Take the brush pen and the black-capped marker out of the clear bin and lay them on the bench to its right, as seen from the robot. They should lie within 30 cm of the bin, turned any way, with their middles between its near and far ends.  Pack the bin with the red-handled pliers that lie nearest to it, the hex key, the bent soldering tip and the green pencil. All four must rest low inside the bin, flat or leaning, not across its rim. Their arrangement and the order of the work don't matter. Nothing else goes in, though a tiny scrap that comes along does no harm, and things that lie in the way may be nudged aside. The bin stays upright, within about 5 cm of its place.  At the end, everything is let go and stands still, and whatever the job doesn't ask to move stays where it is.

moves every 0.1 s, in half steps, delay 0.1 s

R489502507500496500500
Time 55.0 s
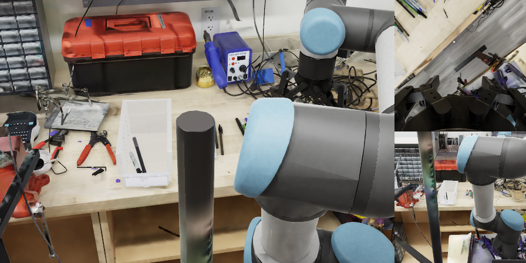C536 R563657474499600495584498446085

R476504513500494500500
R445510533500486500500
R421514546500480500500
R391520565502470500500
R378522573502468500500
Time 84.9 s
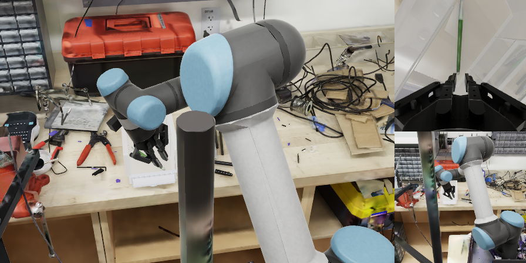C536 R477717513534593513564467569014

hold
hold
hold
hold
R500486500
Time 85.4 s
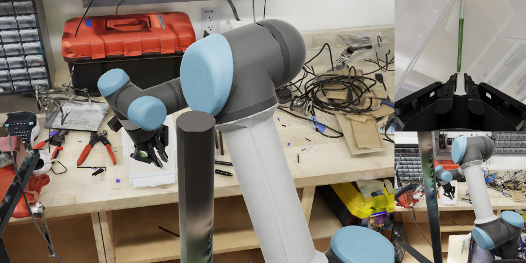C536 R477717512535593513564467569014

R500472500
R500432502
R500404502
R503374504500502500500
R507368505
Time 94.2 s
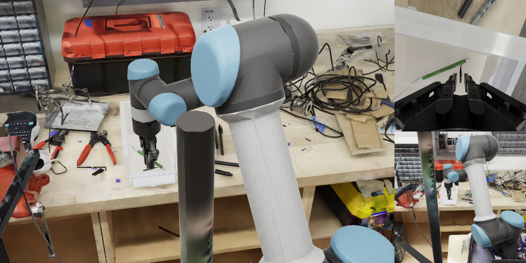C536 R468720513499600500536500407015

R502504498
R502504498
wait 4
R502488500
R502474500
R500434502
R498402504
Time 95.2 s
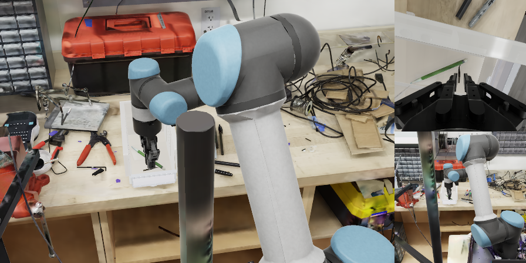C536 R469715512500600499536500407015

R496366503
R496354503
R469372504502506500500
R445400505502512500500
R400448507502522500500
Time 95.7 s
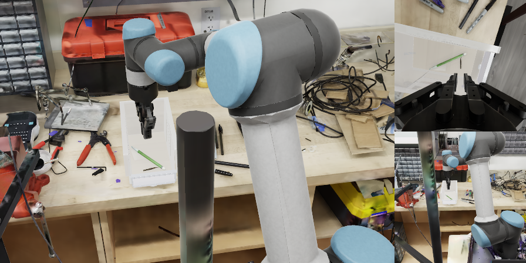C536 R462689513500600500531500405015

R374478510500528500500
R358524510500530500500
R362548508500528500500
R382586505500524500500
R399604505500522500500
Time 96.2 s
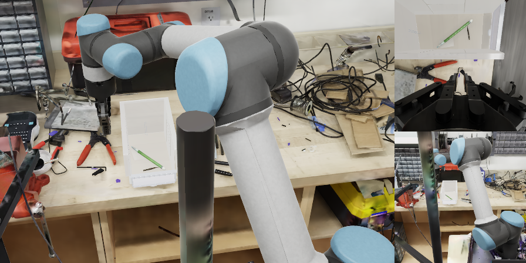C536 R436696516500600500511500401015

R425612502500516500500
R439604502500512500500
R462574501500506500500
R472548500502504500500
R484516500
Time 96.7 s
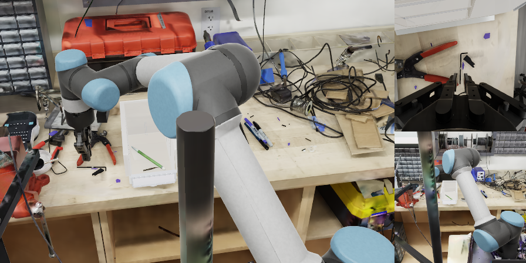C536 R424717516500600500502500400015

R490506499
R496496499
R496498499
R496498499
R496498499
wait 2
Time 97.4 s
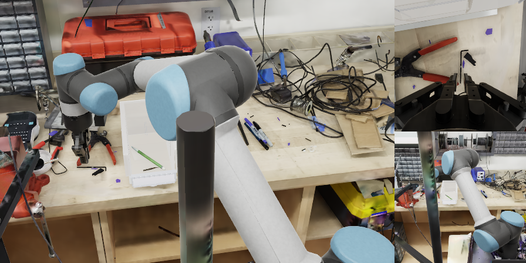C536 R423718516500600501501501400015

hold
R498510500
R498520500
R498528500
R500532500
R502526498
R502520498
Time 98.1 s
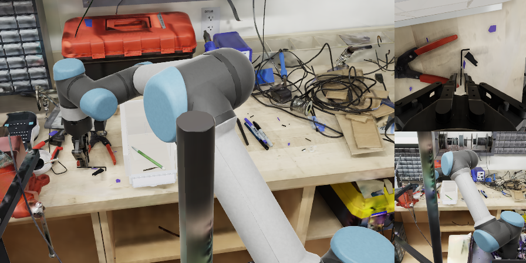C536 R422723517500600501501501400015

R502510498
R502508498
R502504498
R502504498
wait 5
R500502500
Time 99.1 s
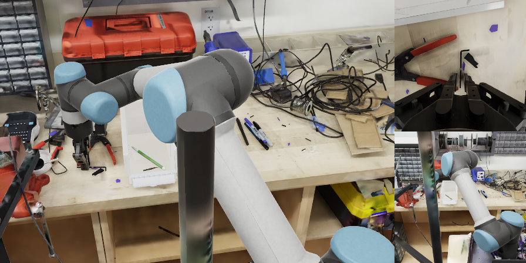C536 R423724516500600501501501400015

hold
hold
R500502500
hold
R500502500
R500502500
R500504500
R500500500
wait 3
R500500500500500500485
R500500500500500500485
R500498500500500500488
R500498500
hold
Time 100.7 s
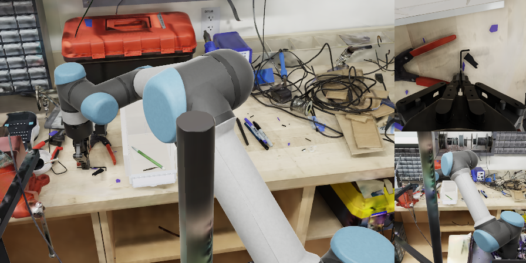C536 R423724516500600501501501400003

hold
hold
hold
hold
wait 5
R500482500
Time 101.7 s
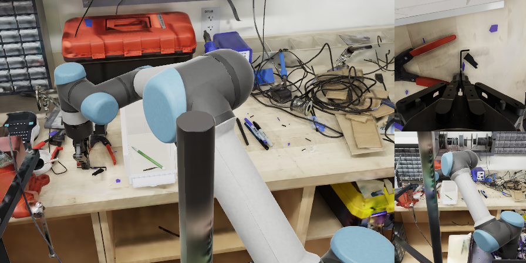C536 R423724516500600500501500400002

R500468500
R504430502
R505400507
R520368515502496500497
R535356523502492500498
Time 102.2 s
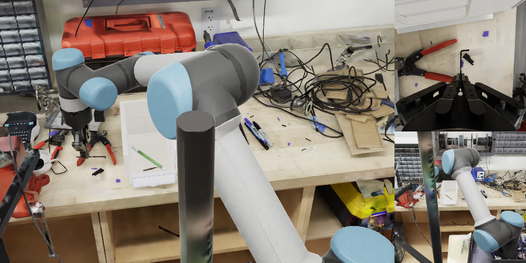C536 R425705517501600500503500400002

R567370541500488502498
R590392552500484502498
R617434565500480502498
R628460569500478500498
R624486568500480500498
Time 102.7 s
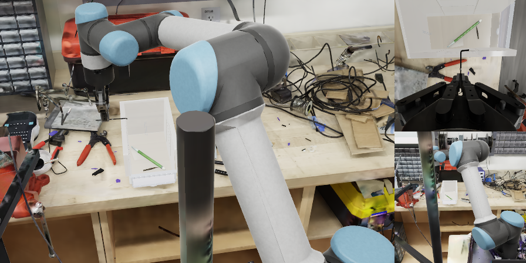C536 R446688527500600500516500401002

R611492561500482500498
R577498542502488500498
R553496529502492500498
R522498515
R511496509
